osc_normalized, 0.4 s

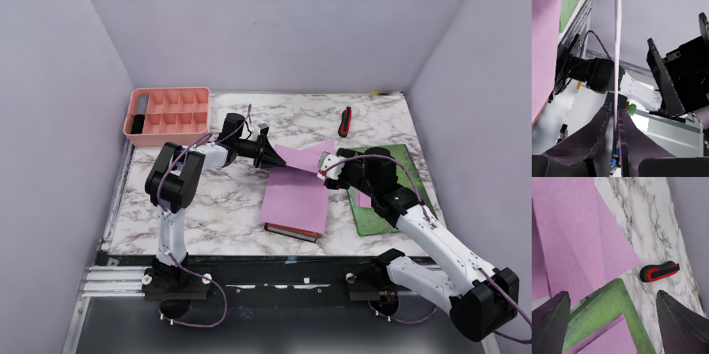R 294 -166 211, 73 53 -42, 64 -33 69, 61. L 332 -13 153, -7 -98 -20, 24 -21 95, 3. Camera -175 52 946, 49 -2 -87, -1 -100 1

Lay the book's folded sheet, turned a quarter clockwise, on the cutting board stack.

[-0.100, 0.017, 0.032, -0.167, -0.403, -0.075, -0.58, 0.097, -0.107, 0.042, -0.130, 0.168, 0.009, 1.00]
